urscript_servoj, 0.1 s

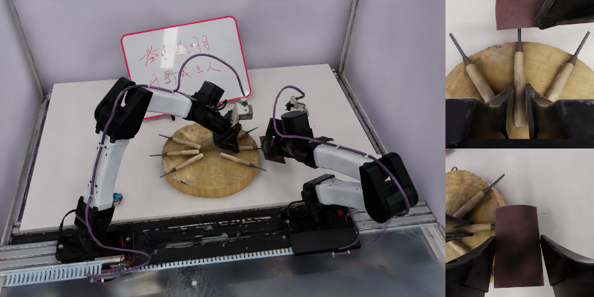R joints 22 39 12 -4 13 30, 243 -228 87, 86 11 -50, -7 -94 -33, 66. L joints -48 119 81 -12 34 33, 277 -118 64, -6 -77 -64, -100 6 2, 15. Camera -739 62 1041, 72 -10 -69, -13 -99 0
servoj([0.3835, 0.6825, 0.2134, -0.0624, 0.2259, 0.5201]) # right
rq_move(56) # right
servoj([-0.8362, 2.0778, 1.4164, -0.2139, 0.5870, 0.5707]) # left
rq_move(210) # left

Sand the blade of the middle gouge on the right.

servoj([0.3698, 0.6544, 0.2179, -0.0470, 0.2310, 0.4945]) # right
rq_move(116) # right
servoj([-0.8402, 2.1013, 1.3945, -0.2600, 0.5718, 0.5707]) # left
rq_move(255) # left
